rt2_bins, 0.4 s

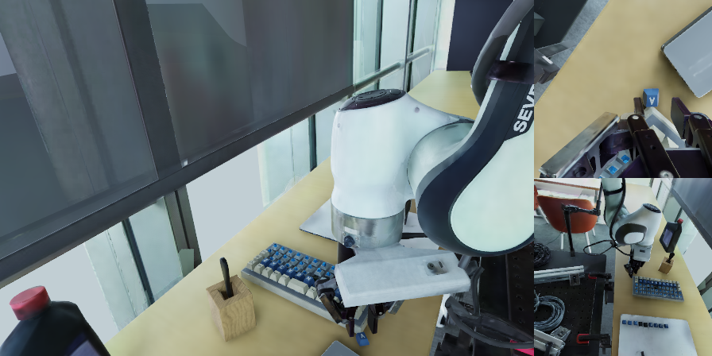R 470 204 33, 0 0 -100, 75 66 0, 32. Camera 352 557 450, 56 -72 -41, -81 -57 -9

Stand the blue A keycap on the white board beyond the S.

0 128 128 127 128 128 128 164
